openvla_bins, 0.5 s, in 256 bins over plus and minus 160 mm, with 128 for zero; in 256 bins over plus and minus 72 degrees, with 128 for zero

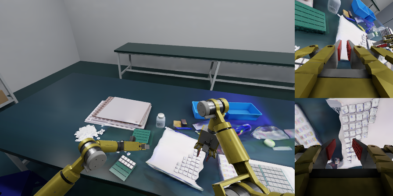R 303 320 766, 0 83 56, -82 -32 47, 43. L -10 274 782, 62 27 74, 78 -26 -56, 12. Base. Camera 809, 0 -83 -55

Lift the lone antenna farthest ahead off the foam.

128 128 128 128 128 128 136 128 128 128 128 128 128 45 143 114 130
